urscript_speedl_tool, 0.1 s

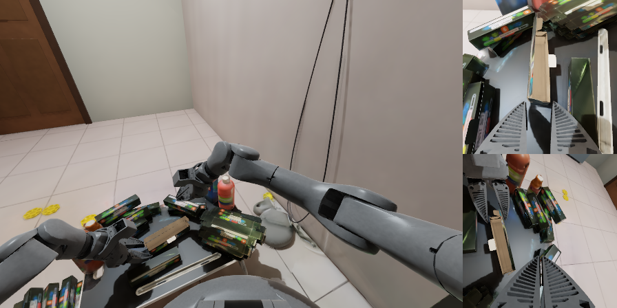R -210 549 534, -60 76 23, -28 -47 84, 3. L -328 686 395, 30 86 41, 64 14 -76, 47. Base. Camera 713, 0 54 84, 100 0 0

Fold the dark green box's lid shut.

speedl(in_tool([0.000, 0.000, 0.000, 0.00, 0.00, 0.00]), a=5) # right
rq_move(249) # right
speedl(in_tool([0.005, -0.004, -0.001, 0.00, 0.00, 0.00]), a=5) # left
rq_move(168) # left
set_base([0.000, 0.000, 0.00])
